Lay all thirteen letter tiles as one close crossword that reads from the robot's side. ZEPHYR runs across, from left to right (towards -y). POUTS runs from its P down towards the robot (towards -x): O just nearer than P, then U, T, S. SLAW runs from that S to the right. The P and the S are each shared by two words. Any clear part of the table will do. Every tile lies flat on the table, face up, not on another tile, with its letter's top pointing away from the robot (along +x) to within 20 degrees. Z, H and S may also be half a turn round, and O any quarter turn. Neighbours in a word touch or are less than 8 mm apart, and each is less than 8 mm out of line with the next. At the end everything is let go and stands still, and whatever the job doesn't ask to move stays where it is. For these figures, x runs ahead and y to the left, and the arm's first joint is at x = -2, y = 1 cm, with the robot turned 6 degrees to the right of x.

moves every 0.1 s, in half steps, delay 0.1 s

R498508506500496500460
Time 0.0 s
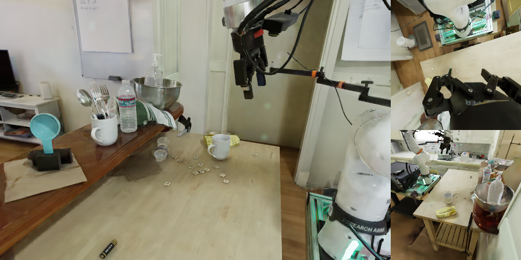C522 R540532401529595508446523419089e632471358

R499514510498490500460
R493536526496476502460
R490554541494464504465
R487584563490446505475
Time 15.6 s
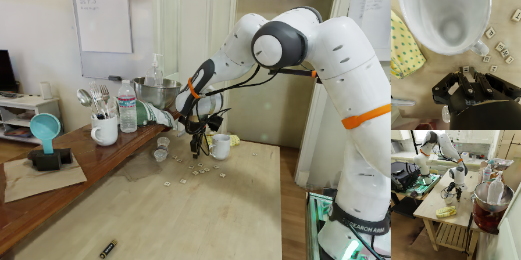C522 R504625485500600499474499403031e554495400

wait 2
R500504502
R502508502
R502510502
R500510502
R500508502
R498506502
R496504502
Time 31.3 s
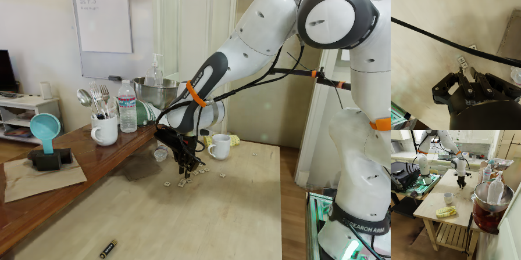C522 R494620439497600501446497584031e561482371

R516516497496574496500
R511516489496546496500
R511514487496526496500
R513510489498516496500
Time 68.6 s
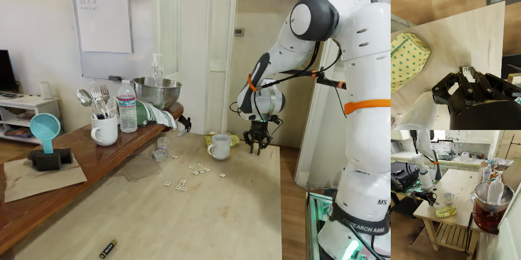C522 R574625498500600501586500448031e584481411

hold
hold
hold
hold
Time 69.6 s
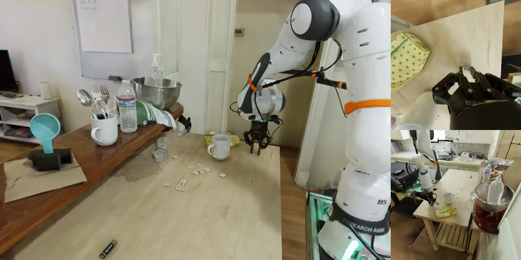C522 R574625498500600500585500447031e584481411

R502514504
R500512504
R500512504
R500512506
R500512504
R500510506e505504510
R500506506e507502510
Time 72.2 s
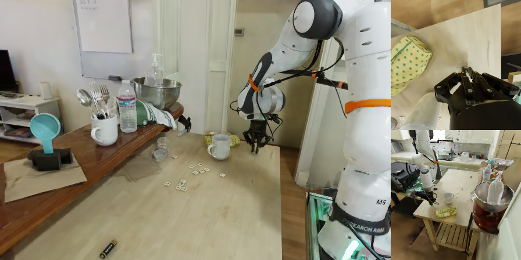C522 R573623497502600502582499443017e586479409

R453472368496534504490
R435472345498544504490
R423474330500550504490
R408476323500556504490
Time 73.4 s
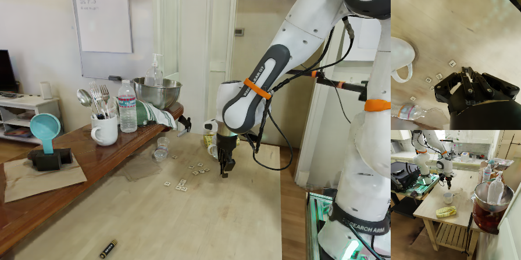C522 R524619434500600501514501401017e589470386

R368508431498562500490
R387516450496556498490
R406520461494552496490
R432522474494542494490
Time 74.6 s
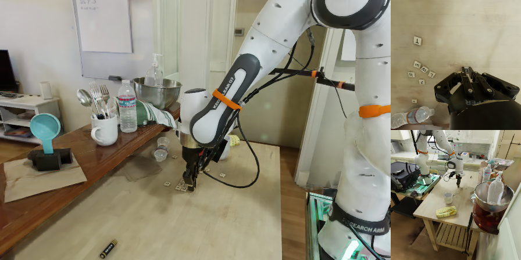C522 R500624423500600501469501405017e572476385

R494508494
R492508494
R492508494
R494506494
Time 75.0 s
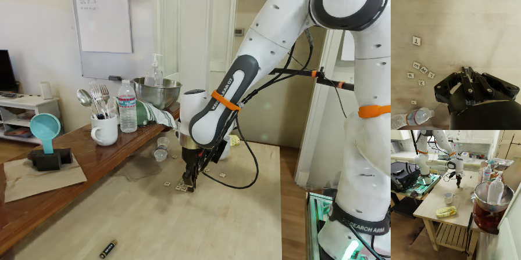C522 R499625423501600501468501405017e572477385

R494504494
R494502494
R494502494
R496502496
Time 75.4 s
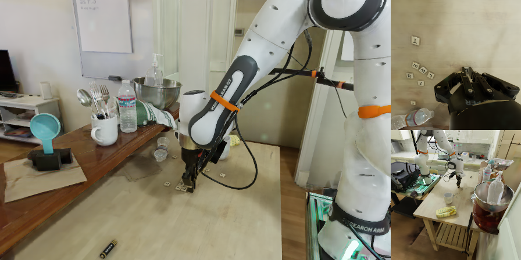C522 R499625422500600500467501405017e571477385

hold
hold
hold
R502498504
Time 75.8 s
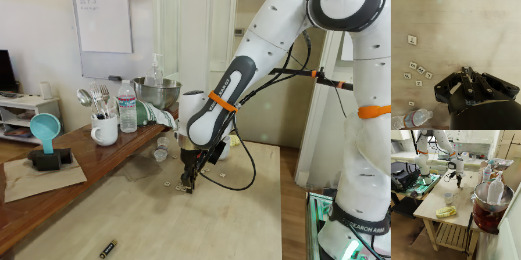C522 R498626422500600500468500405017e571477385

hold
hold
hold
hold
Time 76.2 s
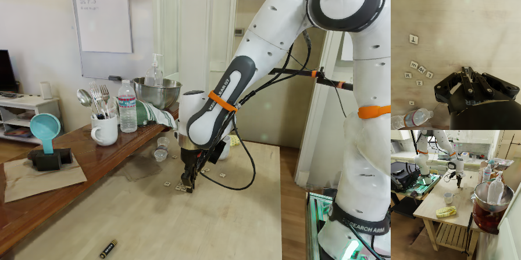C522 R498626422500600500468500405017e571477385

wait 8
R502500498500500500514
R502500498500500500514
R502490498500500500514
R502480498
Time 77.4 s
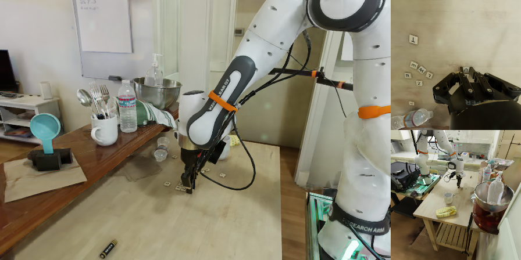C522 R499626422501600500468500405031e571477385

R513470509500502500500
R523460521500504500500
R555462547500512500500
R582466570500516500500
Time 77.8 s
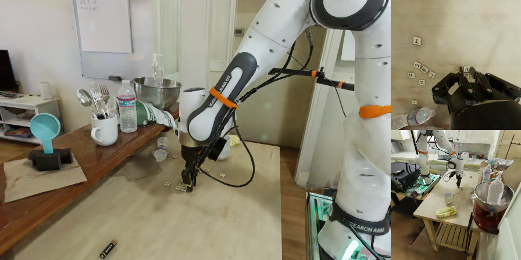C522 R500622425501600499466499406031e574476385

R611476590500520500500
R628482601500522500500
R630490597500524500500
R623496591502524502500
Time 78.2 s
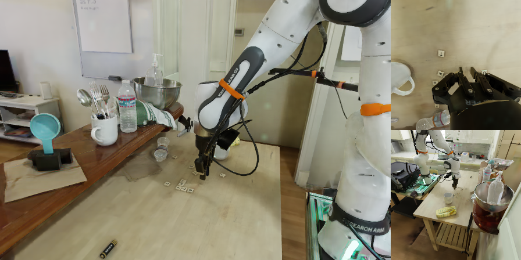C522 R516620441501600499454499411031e579474388

R594506565502522502500
R567514544502520502500
R535518520502514504500
R514520505504512504500
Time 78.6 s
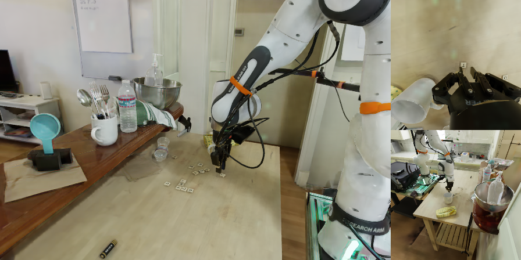C522 R529621450502600497444499417031e583473390

R508522498504506504500
R506522498504504504500
R506520498504504504500
R504518498
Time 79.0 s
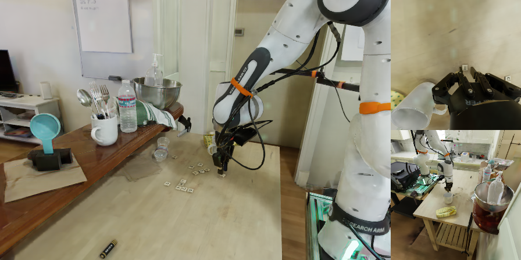C522 R530622449502600497442499419031e583473391

R504516498
R502516498
R502514498
R500512500
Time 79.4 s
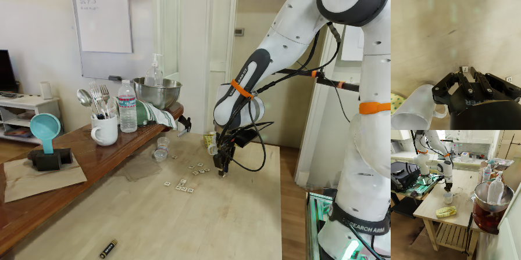C522 R531623449501600497441498419031e582473391

R500510502
R498510502
R498510502
R500510502
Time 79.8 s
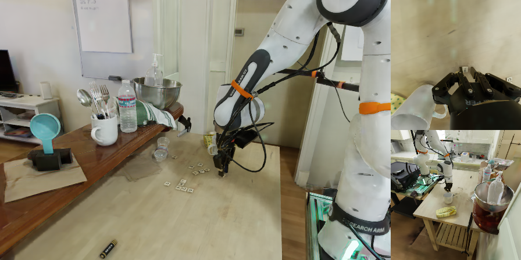C522 R530624449501600498441499419031e582473391

R502506502
R502502502
hold
hold
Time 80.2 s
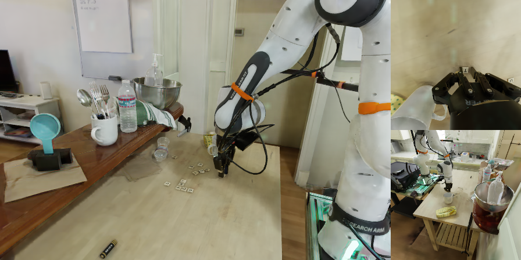C522 R531625449500600499441499419031e582474391

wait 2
R498502502
R498506504
R498508504
R498510504
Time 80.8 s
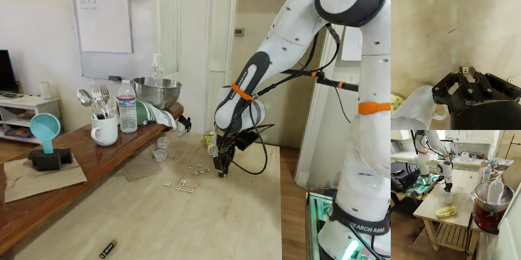C522 R531625449500600499442499419031e582474391

R498510502
R498508502
R498506502
R498504504
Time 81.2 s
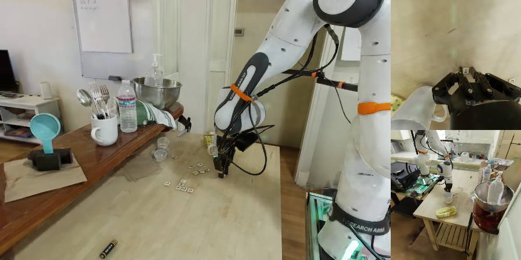C522 R531626449500600499442499419031e581474391

R498504504
R498502504
hold
R498500502
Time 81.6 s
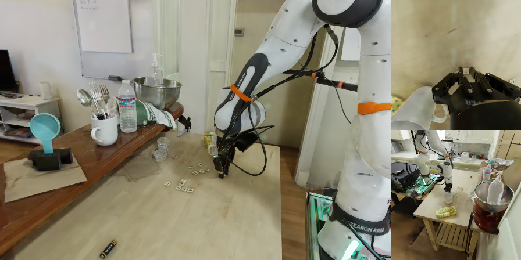C522 R531626449500600499442499419031e581474392

hold
R500498500
R500498500500500498479
R500498498500500498479
R502498498500500498483
R502498498500500498493
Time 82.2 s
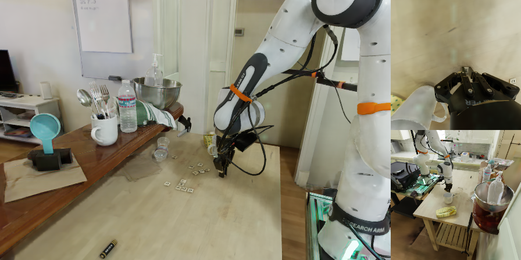C522 R530626449500600499442499419017e580474392

R502498498500500498493
R502498498500500498493
hold
hold
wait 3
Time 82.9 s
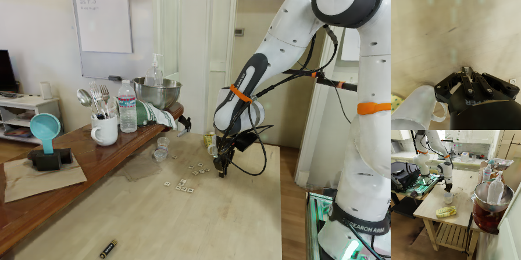C522 R530626449500600499442500418017e580474392

hold
hold
hold
hold
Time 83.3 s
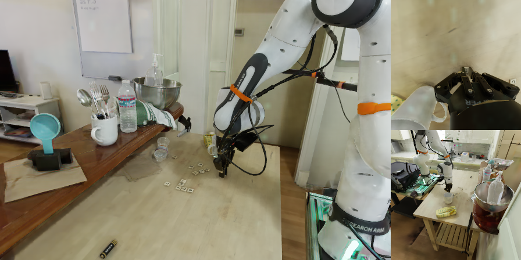C522 R531626449501600499442500419017e581474391

R500492498
R500484498
R500478498
R498474498
R485466481500496502490
R470460464500492502490
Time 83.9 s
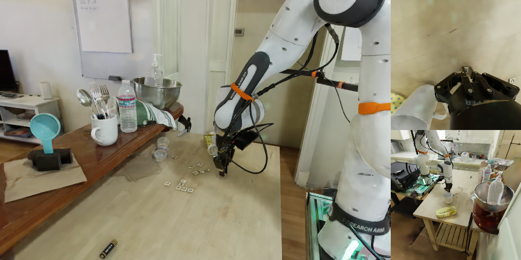C522 R530624449502600499442501419017e582473390

R436464423500484502490
R410470391498478504490
R390482366498474504490
R384494358498470502490
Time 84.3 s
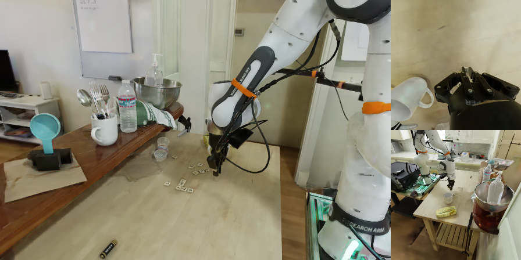C522 R519620436501600500450500413017e583472387

R406508385500470500490
R429522416500470500490
R460530460500478500490
R479532491500482500490
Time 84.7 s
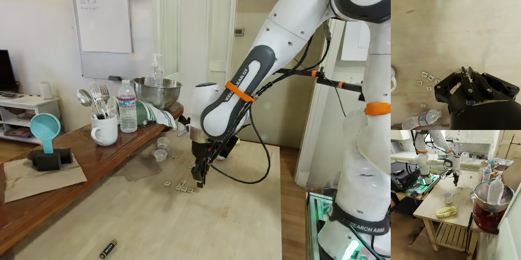C522 R506620419501600499463500407017e580473383

R488530507500488500490
R489524511500490502490
R488520509500492504490
R488518507500494504490
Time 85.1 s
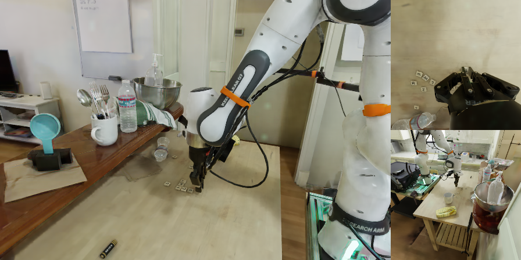C522 R506623419503600499466500406017e577474383

R488516507500494506490
R488516507500496506490
R486516505500496506490
R486516505500496506490
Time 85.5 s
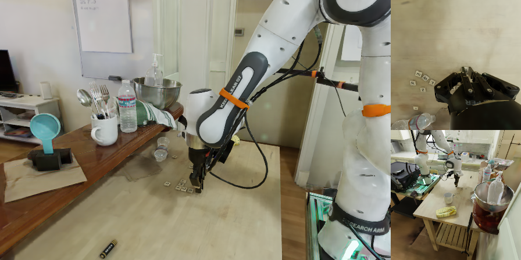C522 R506624420503600500466501406017e576475383

R486514505500496506490
R488512505498496506490
R488510503498496506490
R488510503498496506490
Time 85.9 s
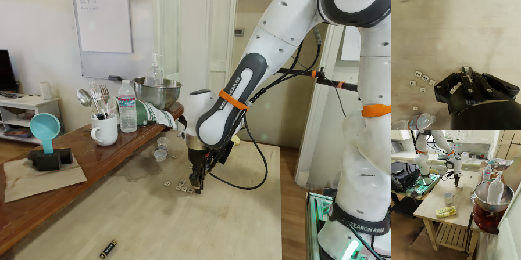C522 R506624420503600500466501406017e575475383

R488508503498496506490
R492508502
R494506500
R496504500
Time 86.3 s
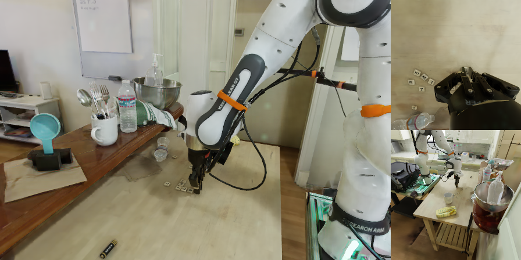C522 R505625420501600499468500405017e574475384

hold
hold
hold
hold
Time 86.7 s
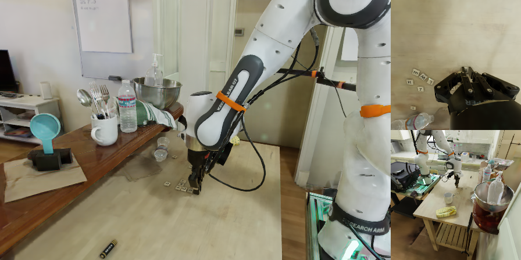C522 R504626420500600499468499405017e574476384

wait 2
R502500500500500500514
R502500500500500500514
R502490500500500500514
R502480500
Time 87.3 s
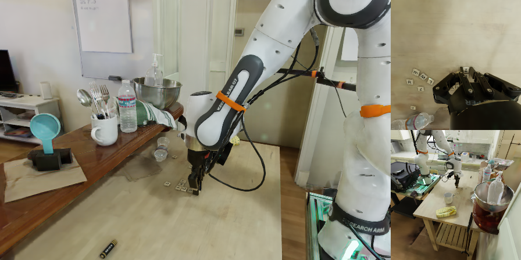C522 R504626420500600499468499405031e574476384

R486470505
R471460512500502498500
R433460526500506498500
R404466539500510496500
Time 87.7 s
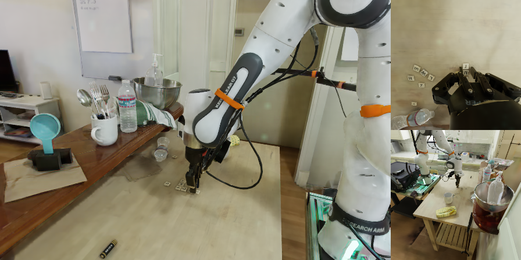C522 R500622422499600500468499405031e573476384

R380480549500514496500
R367500555500516494500
R386522548500518492500
R410536539500518492500
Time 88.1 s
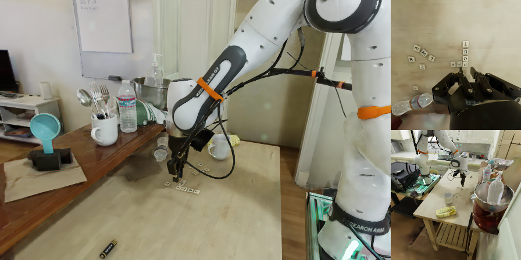C522 R482617429497600500464499407031e567480385

R449538525500514492500
R477534513500512492500
R496522504498510494500
R504512500498508494500
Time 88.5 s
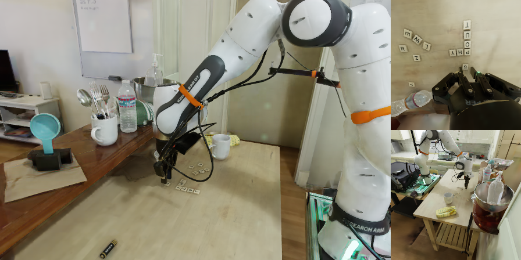C522 R476623432499600500460499408031e559486387

R506506498498508496500
R506504496500506496500
R508504494500506496500
R510504493500506496500
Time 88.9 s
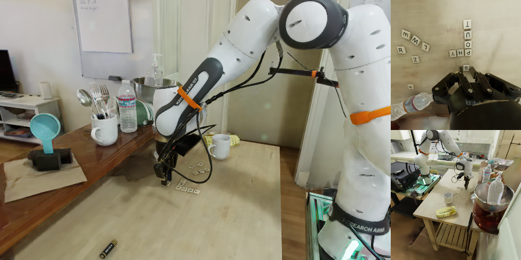C522 R476624432499600499460499409031e558487388

R508502494500506496500
R508502494500506496500
R508500494
R508500494
R508500494
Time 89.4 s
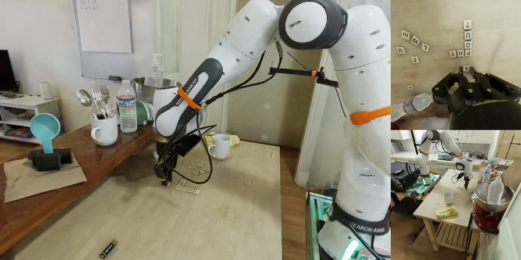C522 R476625432499600499459499409031e558487388

R508500494
R506500496
R506500498
R504498500
